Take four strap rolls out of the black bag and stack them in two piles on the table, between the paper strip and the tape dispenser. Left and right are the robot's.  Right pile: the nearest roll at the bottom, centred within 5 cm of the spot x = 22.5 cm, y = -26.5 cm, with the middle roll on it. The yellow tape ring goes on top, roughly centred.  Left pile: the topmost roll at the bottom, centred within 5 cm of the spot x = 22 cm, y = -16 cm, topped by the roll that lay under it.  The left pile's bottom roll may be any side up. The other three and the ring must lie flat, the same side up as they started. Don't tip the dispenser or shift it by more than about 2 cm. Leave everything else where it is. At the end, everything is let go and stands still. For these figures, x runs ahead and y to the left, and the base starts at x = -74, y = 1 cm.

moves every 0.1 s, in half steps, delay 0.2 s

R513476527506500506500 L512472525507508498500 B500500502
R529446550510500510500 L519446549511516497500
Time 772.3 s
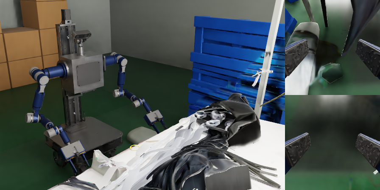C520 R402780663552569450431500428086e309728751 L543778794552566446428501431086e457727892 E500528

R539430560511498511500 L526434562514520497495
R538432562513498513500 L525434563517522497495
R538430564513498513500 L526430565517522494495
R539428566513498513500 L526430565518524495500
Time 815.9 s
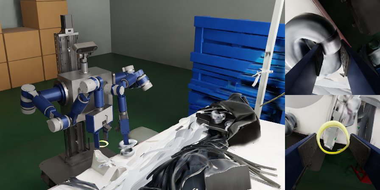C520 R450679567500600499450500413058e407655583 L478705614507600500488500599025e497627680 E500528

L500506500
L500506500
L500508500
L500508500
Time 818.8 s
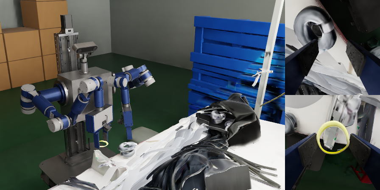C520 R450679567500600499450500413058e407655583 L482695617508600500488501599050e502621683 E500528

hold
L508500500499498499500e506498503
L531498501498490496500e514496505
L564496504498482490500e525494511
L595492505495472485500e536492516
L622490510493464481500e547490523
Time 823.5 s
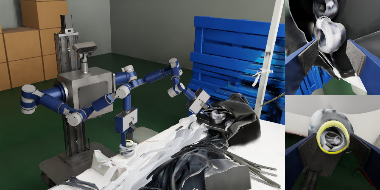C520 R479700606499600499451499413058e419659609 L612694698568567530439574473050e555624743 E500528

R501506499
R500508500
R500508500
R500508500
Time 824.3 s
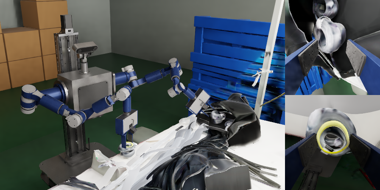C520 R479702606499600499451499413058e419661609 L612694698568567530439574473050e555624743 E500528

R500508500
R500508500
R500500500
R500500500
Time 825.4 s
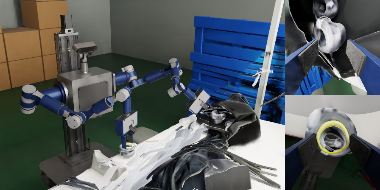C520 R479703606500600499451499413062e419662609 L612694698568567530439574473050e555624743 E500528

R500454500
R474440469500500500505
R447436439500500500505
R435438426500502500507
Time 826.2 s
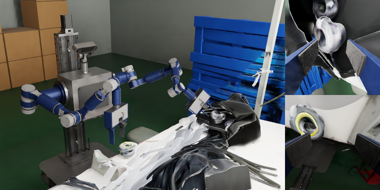C520 R465685590499600499451498413083e415656597 L612694698568567530439574473050e555624743 E500528

R491488489
hold
hold
hold
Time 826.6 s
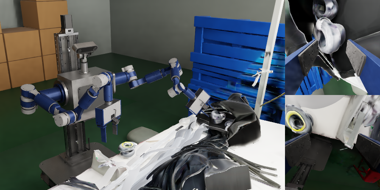C520 R458678582499600498450498413086e412652591 L612694698568567530439574473050e555624743 E500528

hold
L507508504
L516516509
L519520512
L519520512500502500500
L513514509
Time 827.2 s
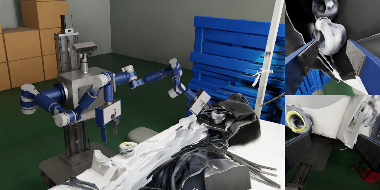C520 R458678582499600498450498413086e412652591 L614696699568567529439574473050e555625744 E500528

L515514508
L517518508
L513514506
L515514508
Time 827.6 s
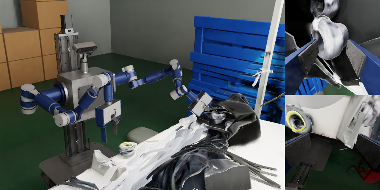C520 R458678582499600498450498413086e412652591 L618699701568567529439574473050e556628746 E500528

L517518508
L513514506
L506506503500500500460
L501502501500500500460
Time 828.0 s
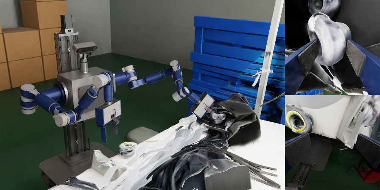C520 R458678582499600498450498413086e412652591 L621702702568567529439574473050e557629746 E500528

L500500500500500500466
L500500500500500500466
L500500500500500500466
L492496491
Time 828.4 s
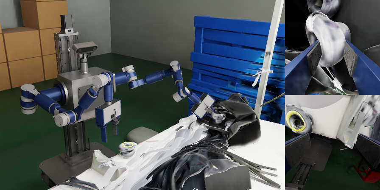C520 R458678582499600498450498413086e412652591 L621703702568567529438574474035e557630746 E500528

L483494483
L480492480
L482492481
L460470461
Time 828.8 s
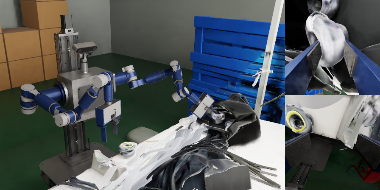C520 R458678582499600498450498413086e412652591 L620702701568567529439574473035e556629744 E500528

L436448443
L427438434
L426438436
L458462463
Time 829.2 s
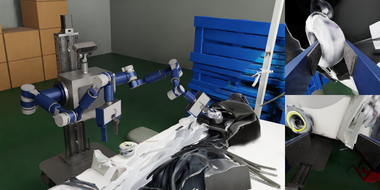C520 R459678583499600498451498413086e412652591 L610695692568567529439574473035e554625738 E500528

L489488488
hold
hold
hold
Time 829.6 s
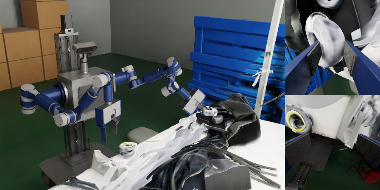C520 R458678582499600498450498413086e412652591 L602688685569567528438574474035e550620731 E500528

L486502471500512500490e495496490
L443504393499542499490e483486468
L369512305494580500490e465476440
L282528261495610503490e449470422
L349520356499570501490e465482449
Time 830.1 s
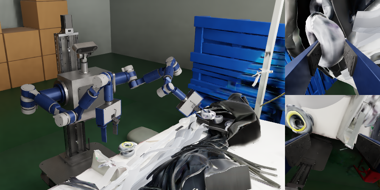C520 R459678583499600498451498413086e412652591 L593690670573567513434574486035e548618727 E500528

L307532383503574506490e457482446
L194560377509608511490e436476427
L287544432507574507490e456486450
L308546483510562507490e458488460
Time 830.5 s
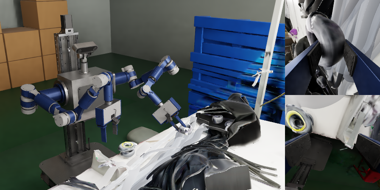C520 R458678582499600498450498413086e412652591 L549697635562570466437571531035e539613714 E500528

L269558506513574509490e449488455
L320548521512558508490e460492467
L434518514506522503490e485496489
L487502502
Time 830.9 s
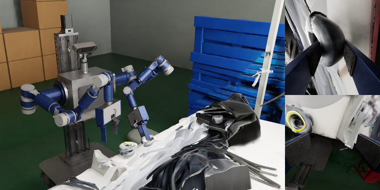C520 R458678582499600498450498413086e412652591 L503708631533577446459564565035e529611704 E500528

hold
hold
hold
L500504500
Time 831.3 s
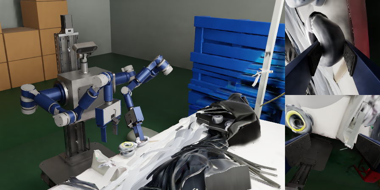C520 R458678582499600498450498413086e412652591 L498709631530578445462562568035e528610703 E500528

L500506500
L500508500
L500508500
L500508500
L500508500
L500508500
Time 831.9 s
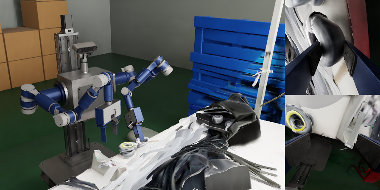C520 R458678582499600498450498413086e412652591 L498710631530578445462563568035e528611702 E500528

L500508500
L499506501
L500506500
L500508500
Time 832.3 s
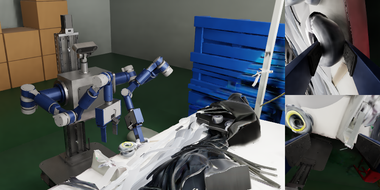C520 R458678582499600498450498413086e412652591 L498712631530578445462563568035e528613701 E500528

L500508500
L500506500
L500506500
L500508500
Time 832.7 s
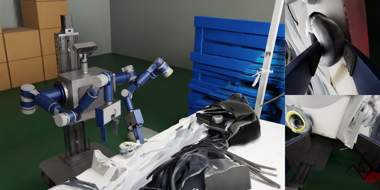C520 R458678582499600498450498413086e412652591 L498713631530578445462562568035e528614701 E500528

L500508500
L500500500
L500500500
L501500501
